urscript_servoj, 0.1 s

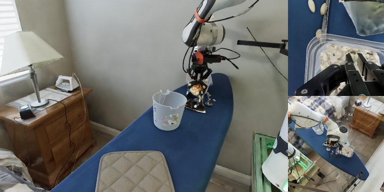R joints -15 17 -32 -126 13 140 13, 380 -402 43, 0 1 -100, 93 37 0, 15. Camera 202 590 432, 41 -80 -43, -89 -45 -1
servoj([-0.2670, 0.3046, -0.5501, -2.1921, 0.2280, 2.4374, 0.2282])
rq_move(212)

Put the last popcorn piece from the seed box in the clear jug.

servoj([-0.2672, 0.2979, -0.5496, -2.2095, 0.2304, 2.4557, 0.2172])
rq_move(254)
